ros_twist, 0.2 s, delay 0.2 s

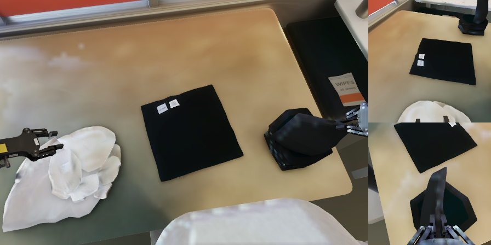R 286 -401 259, 23 58 -78, 93 -36 1, 9. L 389 373 225, 29 -73 -62, -93 -37 0, 38. Camera 116 58 840, 39 -7 -92, -17 -98 0

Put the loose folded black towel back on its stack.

right_twist: {linear: {x: 0.097, y: -0.036, z: -0.098}, angular: {x: -0.04, y: 0.04, z: 0.00}}
right_gripper: {position: 0.000}
left_twist: {linear: {x: 0.000, y: 0.000, z: 0.000}, angular: {x: 0.00, y: 0.00, z: 0.00}}
left_gripper: {position: 0.039}
